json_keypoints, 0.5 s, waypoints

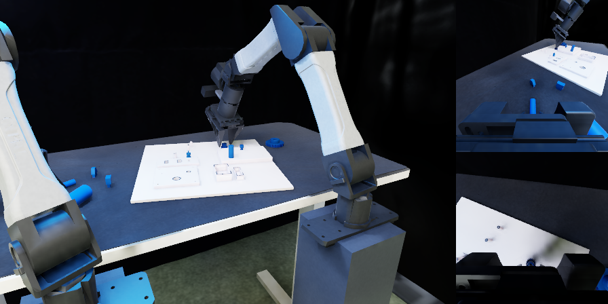R 475 -195 33, 49 6 -87, 11 -99 -1, 39. L 410 287 12, 47 -81 -35, -86 -50 0, 31. Camera -364 195 344, 85 -40 -35, -43 -90 -1
{"right": {"points": [416.7, -202.1, 137.3, 472.2, -165.8, 33.1, 478.6, -224.7, 32.7]}, "left": {"points": [354.1, 384.3, 53.9, 388.4, 274.3, 11.9, 432.4, 299.9, 11.7]}}

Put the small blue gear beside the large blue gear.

{"right": {"points": [418.8, -201.3, 137.3, 474.9, -165.0, 33.2, 481.0, -224.3, 33.0]}, "left": {"points": [353.9, 384.2, 54.4, 388.3, 274.2, 12.4, 432.3, 299.8, 12.2]}}
